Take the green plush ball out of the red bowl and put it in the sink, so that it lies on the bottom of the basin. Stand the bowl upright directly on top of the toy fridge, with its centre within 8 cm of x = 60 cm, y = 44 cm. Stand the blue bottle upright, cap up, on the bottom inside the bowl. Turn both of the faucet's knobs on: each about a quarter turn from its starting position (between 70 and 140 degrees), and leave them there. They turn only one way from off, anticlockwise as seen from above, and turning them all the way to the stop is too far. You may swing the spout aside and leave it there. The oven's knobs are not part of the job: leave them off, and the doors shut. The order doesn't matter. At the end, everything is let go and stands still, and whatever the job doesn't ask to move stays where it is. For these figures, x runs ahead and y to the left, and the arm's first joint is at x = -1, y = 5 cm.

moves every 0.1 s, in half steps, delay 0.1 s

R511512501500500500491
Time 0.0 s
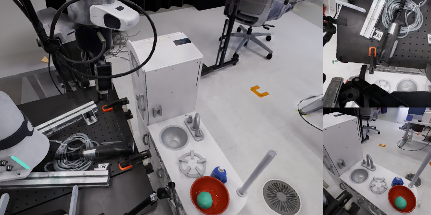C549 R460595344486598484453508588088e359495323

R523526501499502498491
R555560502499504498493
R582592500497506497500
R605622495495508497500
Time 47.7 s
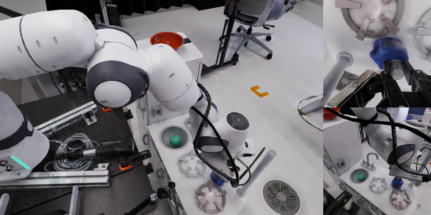C549 R564718354506600503433502574025e474575346

R497504497
R497504497
R497488497
R499474496
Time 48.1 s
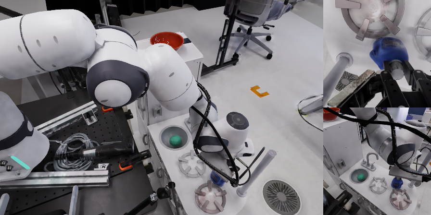C549 R563718354506600502433502574025e474574346

R498436501
R500398506
R490358530
R478330553
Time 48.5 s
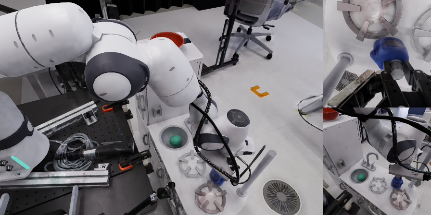C549 R563713354505600502433502574025e474568347

R461322583
R447324600
R435332608
R431338609
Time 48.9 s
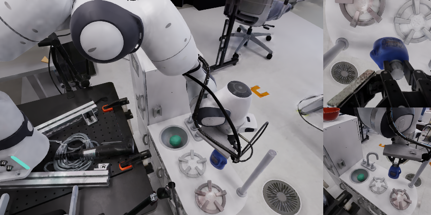C549 R559691365505600502433502574025e470548353

R432342605
R433342604
R437342603
R439342602
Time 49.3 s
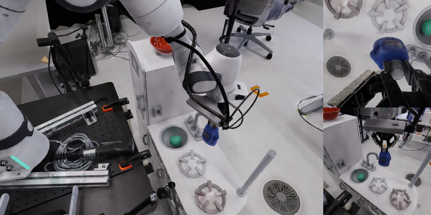C549 R550671382505600502433502574025e461530360

R442344604
R444344603
R446346604
R449346606
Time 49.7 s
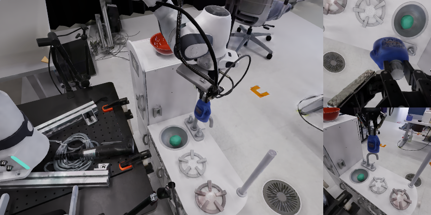C549 R541651398505600501433502575025e449516364

R449346606
R451346607
R452350609
R453352613
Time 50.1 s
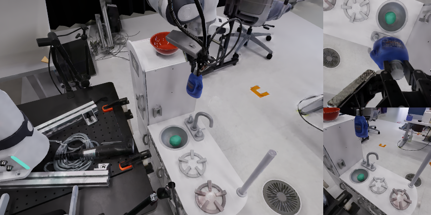C549 R532631414504600501434502575025e438507365

R454362623
R455370633
R455388648503496495490
R454404658503496495490
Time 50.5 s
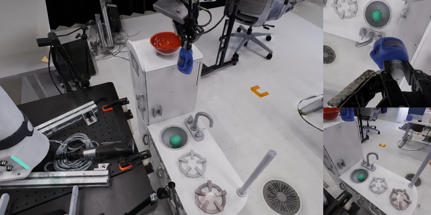C549 R522614430505600501434502575025e429501365

R453426669
R455442675
R464464670
R472482663
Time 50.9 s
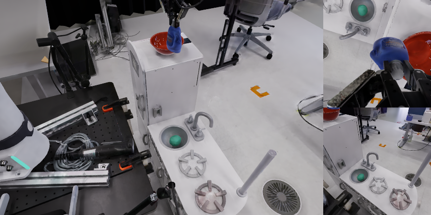C549 R510604452506600502433502574025e425502370

R486504638
R494516619e535562560
R507518586e535552546
R515516562
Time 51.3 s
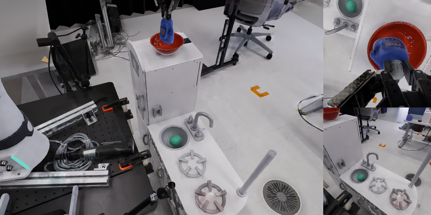C549 R504606468506600501433504574025e426507378

R522502544
R523490535
R522482531
R518478530506498500490
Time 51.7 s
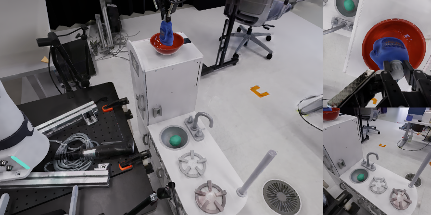C549 R504610471506600500434504575025e428510380

R514478531506498500490
R513482528
R511484522
R508490514
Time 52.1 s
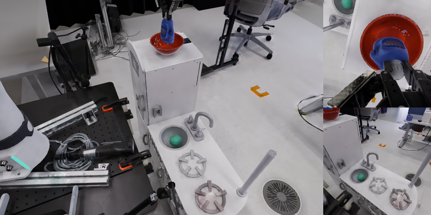C549 R505608473506600502433503575025e429511381

R504494507
R503498503
R500500500
hold
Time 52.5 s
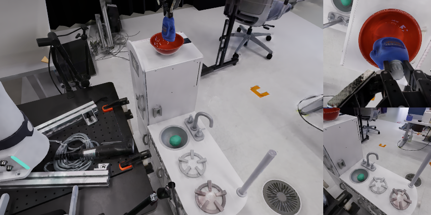C549 R506607475506600503433502575025e430512381

hold
hold
hold
hold
hold
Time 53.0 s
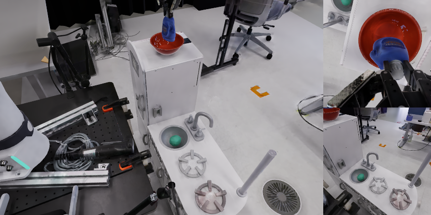C549 R506607475506600503433502574025e430512381

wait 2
R496512499
R494526502
R492552502
R493576504
R495580506
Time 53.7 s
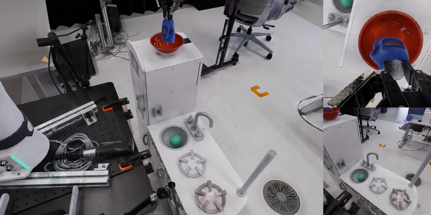C549 R506611475505600502433502574025e431513382

R498576507
R499556509
R500538508
R500518508
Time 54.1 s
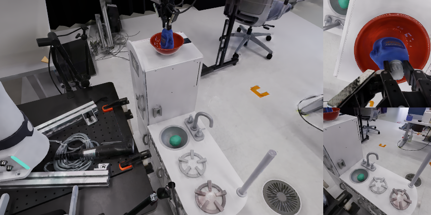C549 R505621475505600501432502574025e432516384

R500508508
R500504506
R500504506
R500504506
R500504506
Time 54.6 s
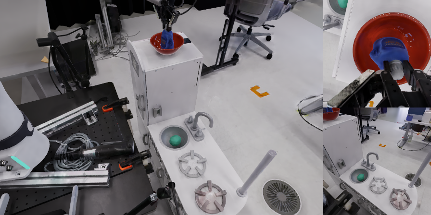C549 R505622475505600501432502574025e432517385

R499504502
R496504501
R496504499
R495504497
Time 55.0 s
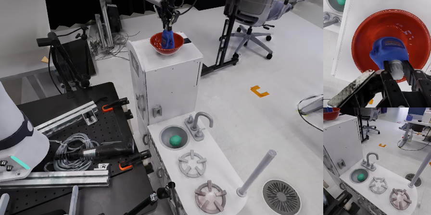C549 R506623476506600503432502574025e432517385

R497504497
R497502497
R497502497
R497502497
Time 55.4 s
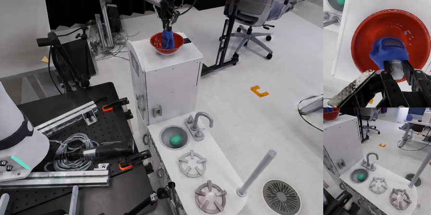C549 R506623476506600503433502574025e432516384

R497502497
R497502497
R497502497498500501537
R497502497498500501537
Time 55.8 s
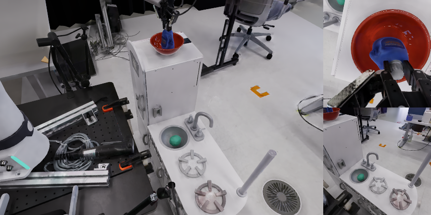C549 R506623476506600503433502574025e432516384

R498502499498500501537
R501502496498500501529
R506500494498500501520
R508498493498500501512
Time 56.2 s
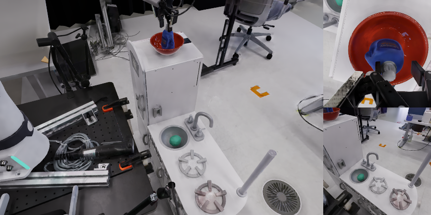C549 R504623476506600503433502574054e432516385

R508496498
R504496501
R502496501
R503496503
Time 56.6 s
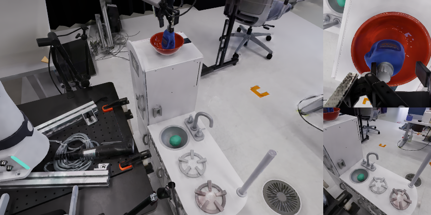C549 R505624475506600502433503574062e432516385

R503496503
R503496503
R504496505
R502496508
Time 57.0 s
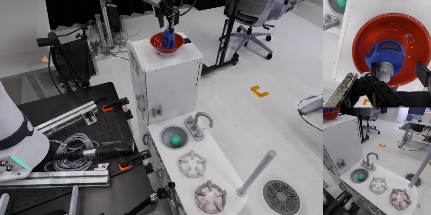C549 R505624475506600502433503575062e432516385

R502484508
R500472506
R497442503
R494416500
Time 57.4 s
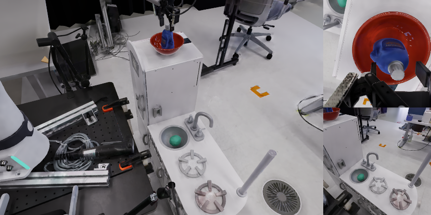C549 R505622475506600502433503575062e432516384

R493404496
R490402495
R490424495
R490448495
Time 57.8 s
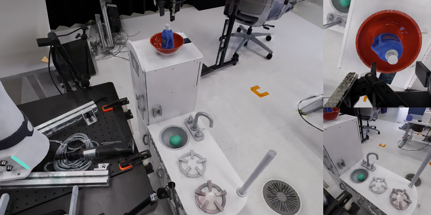C549 R505609476506600502433503575062e430513382

R493474496
R493490496
R495496497
R495498497
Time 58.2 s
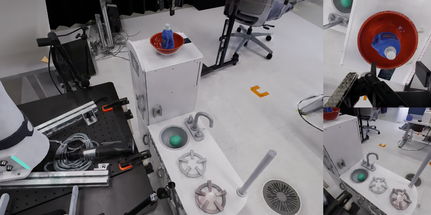C549 R505605475506600502433502575062e429511381

R495498497
R495498497
R495498497
R495498497
R497498497
R497498497
R497498497
R497498497
R497500497
hold
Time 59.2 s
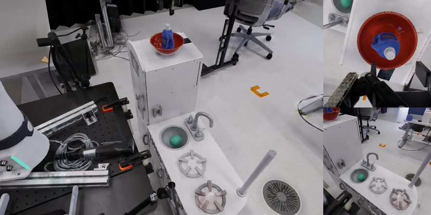C549 R504604475506600502433502574062e429511381

hold
hold
hold
hold
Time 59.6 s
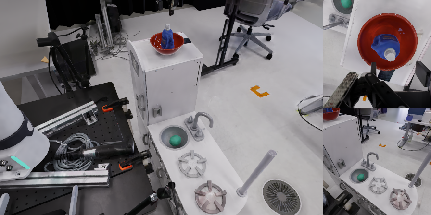C549 R504604475506600502433503574062e429510381

hold
hold
hold
hold
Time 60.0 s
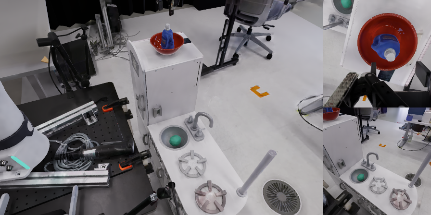C549 R504604475506600502433503574062e429510381

hold
hold
hold
hold
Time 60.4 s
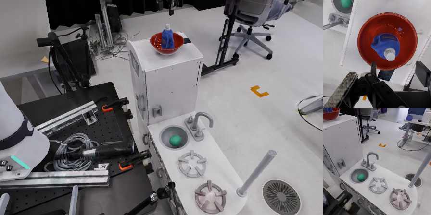C549 R504604475506600502433502574062e429510380

hold
hold
hold
hold
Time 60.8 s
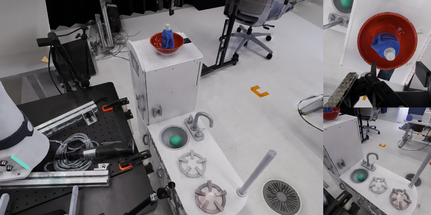C549 R504604475506600502433502574062e429510380

done
